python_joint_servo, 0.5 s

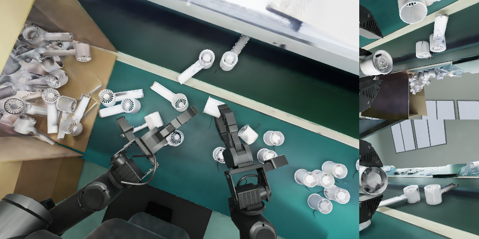R joints 33 -20 10 -136 -108 7 -21, 379 -54 144, 78 58 -25, -29 -4 -96, 49. L joints 36 22 -27 -143 84 -5 26, 338 28 155, 81 -49 -32, 26 -19 95, 74. Camera 266 32 758, 7 4 -100, 36 -93 -1
right.servo_j([0.576, -0.351, 0.173, -2.380, -1.884, 0.127, -0.361])
right.gripper.move(0.049)
left.servo_j([0.635, 0.390, -0.473, -2.489, 1.458, -0.085, 0.446])
left.gripper.move(0.074)

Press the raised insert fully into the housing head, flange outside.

right.servo_j([0.584, -0.372, 0.201, -2.353, -1.961, 0.111, -0.272])
right.gripper.move(0.007)
left.servo_j([0.646, 0.380, -0.467, -2.493, 1.540, -0.092, 0.412])
